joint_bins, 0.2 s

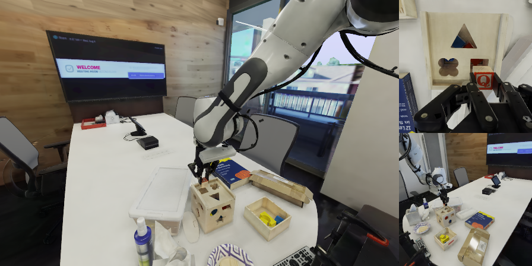R joints 19 38 -3 -109 3 147 19, 604 175 182, -1 0 -100, 12 99 0, 29. Camera 165 500 597, 77 -53 -35, -56 -83 2

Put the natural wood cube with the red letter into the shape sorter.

128 133 128 130 129 131 128 0
